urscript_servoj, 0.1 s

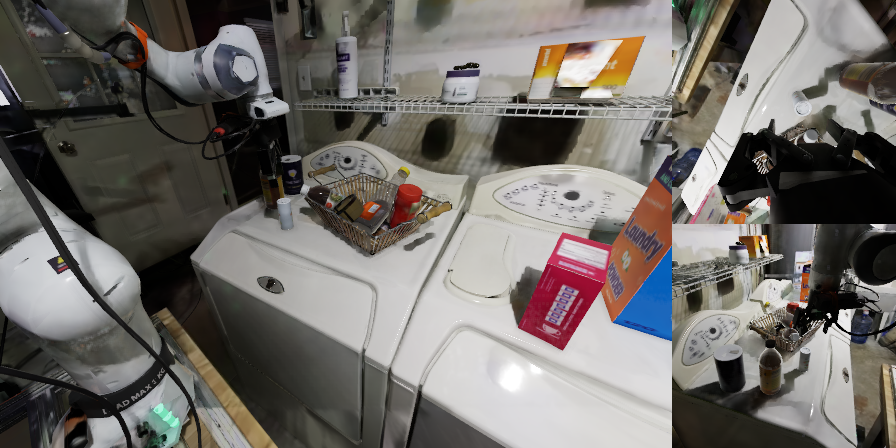R joints 9 -16 9 -135 -5 122 69, 449 133 158, 7 -8 -99, 74 68 0, 84. Camera 44 -447 423, 63 58 -51, 66 -75 -4
servoj([0.1593, -0.2804, 0.1646, -2.3627, -0.0842, 2.1343, 1.2095])
rq_move(0)

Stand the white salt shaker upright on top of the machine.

servoj([0.1644, -0.2709, 0.1562, -2.3195, -0.0475, 2.0861, 1.1668])
